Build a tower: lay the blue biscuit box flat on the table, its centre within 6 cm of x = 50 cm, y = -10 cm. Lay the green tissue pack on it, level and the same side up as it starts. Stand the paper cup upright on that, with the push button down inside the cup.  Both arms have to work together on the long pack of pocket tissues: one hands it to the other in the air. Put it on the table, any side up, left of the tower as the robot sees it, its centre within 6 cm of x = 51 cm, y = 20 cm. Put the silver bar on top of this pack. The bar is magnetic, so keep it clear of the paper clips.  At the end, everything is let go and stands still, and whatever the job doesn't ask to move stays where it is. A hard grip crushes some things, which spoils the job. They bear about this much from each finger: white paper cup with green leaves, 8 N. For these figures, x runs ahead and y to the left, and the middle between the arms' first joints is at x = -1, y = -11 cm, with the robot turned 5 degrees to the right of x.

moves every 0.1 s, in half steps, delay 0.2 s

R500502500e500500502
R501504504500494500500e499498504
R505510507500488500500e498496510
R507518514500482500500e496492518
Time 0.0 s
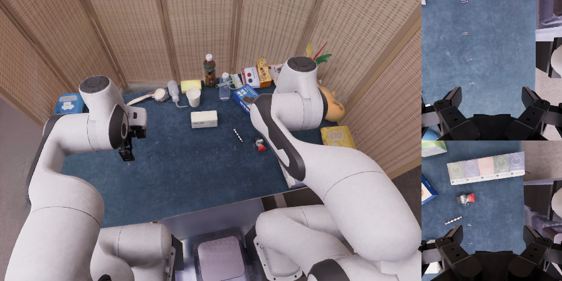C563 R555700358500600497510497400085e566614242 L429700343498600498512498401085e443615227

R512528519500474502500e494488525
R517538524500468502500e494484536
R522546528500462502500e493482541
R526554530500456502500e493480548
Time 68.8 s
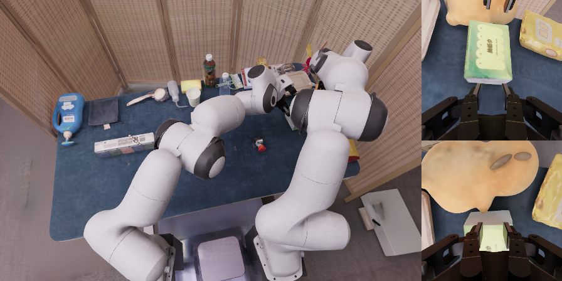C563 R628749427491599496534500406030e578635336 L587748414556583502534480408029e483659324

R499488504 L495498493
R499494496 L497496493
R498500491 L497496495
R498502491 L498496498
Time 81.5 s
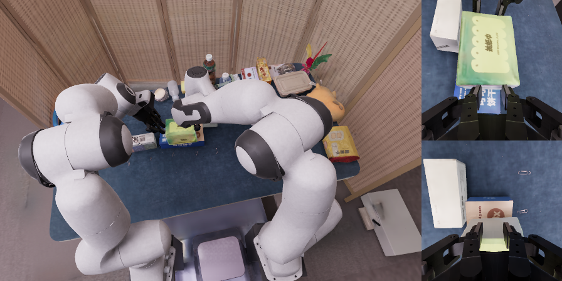C563 R480747394492600496509497400030e538619313 L444745389555582486508478403029e429619305

R482504498505500503500 L507516514
R482502498505500503500 L507514514
R482500498507500504500 L507512516
R482500498507500504500 L507512514
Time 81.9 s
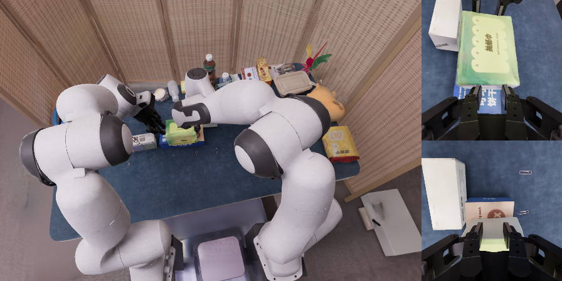C563 R480748394493600496509497400030e538620314 L444746389555582486507478403029e429620306

R482500498 L507512514
R484500496 L508510510
R487498495 L508508508
R487496495 L509506506
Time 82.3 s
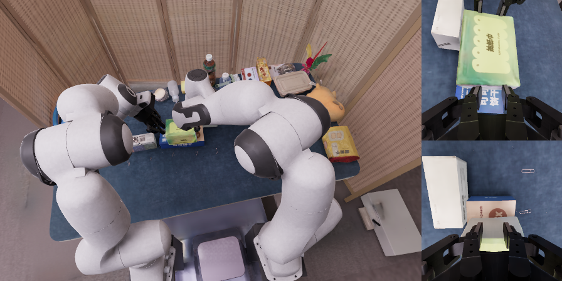C563 R480749394491600498509499400030e538620313 L444747390554583487508479402029e429620306

R487496495 L509506506
R487496495 L509506506
R487494495 L509504506
R487494495 L509504506
R487494495 L509504506
R487494495 L509504506
R487494495 L509504506
R487494495 L509504506
R487494495 L509504506
R498496498 L501502504
R511496498 L495502503
R522498501 L487502503
R532498503 L481500502
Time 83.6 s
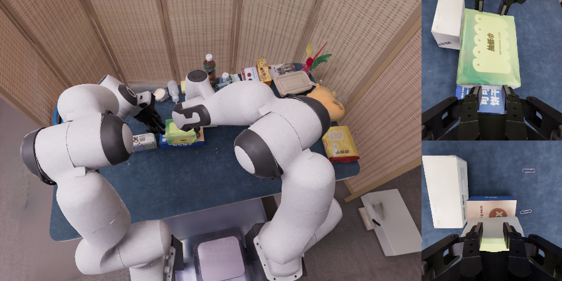C563 R480749394491600499509500400030e538620313 L444748390554583487509479403029e429620307

R540486503 L473500500
R547472502 L467498499
R549442503 L464494498
R549414501 L462488497
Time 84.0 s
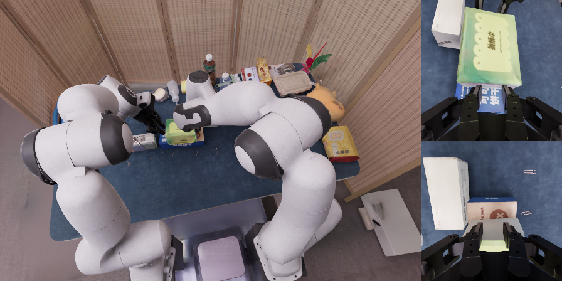C563 R481749395491600500509501400030e539619312 L443748390554583487509479403029e429620307

R546418494 L464484498
R562442489494484499500 L464468498
R577472485492468498500 L464450496
R594500484490456498500 L464432494
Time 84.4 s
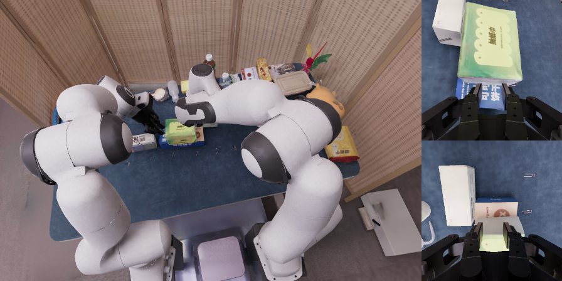C563 R483739396489599502510503401030e542617309 L441748390554583488509480403029e429620306

R602512484488450497500 L463418492
R602516484488446499500 L476424507498502508500
R598512483490444500500 L489436522499500514500
R594510482489444502500 L507456541498498520500
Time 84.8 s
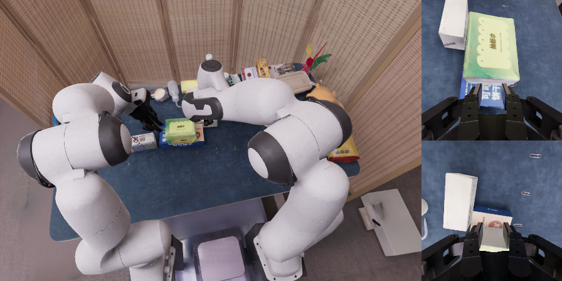C563 R493740396490599497533500406030e545615308 L440741392556582489509481402029e429619305

R592508482489444502500 L524474557499498524500
R592506482489446502524 L530486568500498529500
R592506482489446502524 L530496576501496531500
R592506482489444502521 L527500582501496531500
